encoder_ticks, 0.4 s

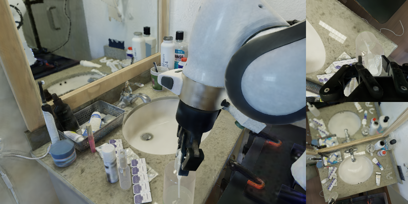R joints -14 -28 70 -161 50 148 -30, 275 275 146, 11 8 -99, -64 77 0, 46. Camera 112 573 503, 55 -66 -51, -77 -64 -1
1887,1728,2839,219,2620,3737,1706,46

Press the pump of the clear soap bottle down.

1884,1660,2778,276,2542,3568,1741,46
